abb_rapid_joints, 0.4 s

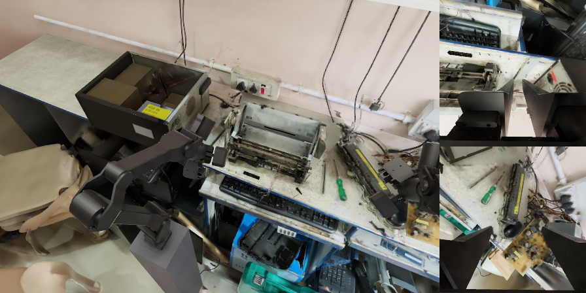R joints 5 80 68 -44 5 -50, 360 -294 192, 57 -3 -82, 66 -59 47, 86. L joints -10 65 42 -34 -11 164, 287 291 122, 56 10 -82, -16 99 1, 15. Camera -191 -3 844, 57 27 -78, 43 -90 -1
T_ROB_R: MoveAbsJ [5.0,80.0,67.7,-43.5,4.7,-50.1], vmax, fine, tool0;
T_ROB_R: g_MoveTo 86.0;
T_ROB_L: MoveAbsJ [-10.5,64.8,41.6,-34.2,-11.4,163.6], vmax, fine, tool0;
T_ROB_L: g_MoveTo 15.2;

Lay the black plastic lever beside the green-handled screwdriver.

T_ROB_R: MoveAbsJ [8.0,85.8,65.1,-43.5,8.2,-75.0], vmax, fine, tool0;
T_ROB_L: g_MoveTo 15.9;
